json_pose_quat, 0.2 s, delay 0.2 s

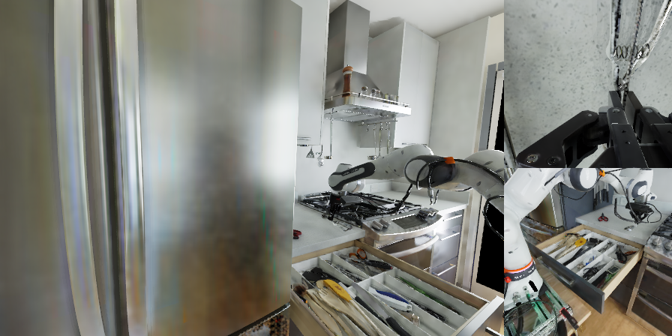R 809 -122 48, 21 5 -98, -11 99 3, 11. Camera -52 720 450, 93 -35 -9, -35 -94 2
{"arm": {"position": [0.809, -0.122, 0.048], "rotation": [0.107, -0.052, 0.993, 0.020], "gripper": 0.011}}

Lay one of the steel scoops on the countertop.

{"arm": {"position": [0.821, -0.132, 0.034], "rotation": [0.101, -0.043, 0.994, 0.004], "gripper": 0.000}}
